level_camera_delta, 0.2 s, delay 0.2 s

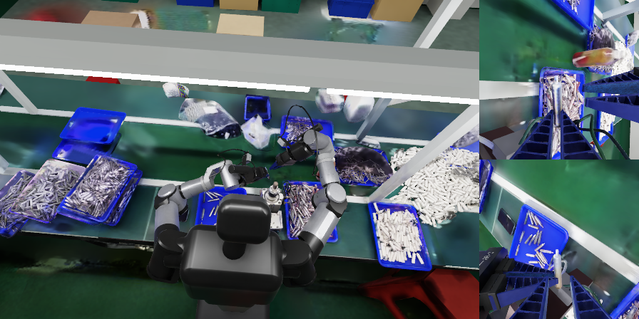R 195 1119 651, -63 78 2, 72 57 39, 27. L 169 1148 625, 68 63 39, 68 -74 1, 10. Camera 1378, 2 85 53, 100 -3 0

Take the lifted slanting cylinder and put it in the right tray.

R485516499500500500499 L500500500500500500490
